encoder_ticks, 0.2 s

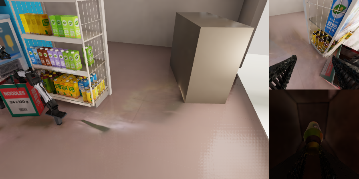R joints 78 127 119 -76 -1 -32, 88 29 125, -1 11 -99, 94 34 3, 30. L joints -26 65 106 -70 8 4, 230 283 457, 71 -51 -48, -58 -82 1, 93. Camera -907 -1571 1074, 80 27 -53, 32 -95 0
2939,3492,3407,1184,2033,1681,30,1752,2787,3252,1254,2144,2092,93

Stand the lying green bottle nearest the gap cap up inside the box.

2949,3515,3360,1145,1990,1660,0,1752,2787,3252,1254,2144,2092,94
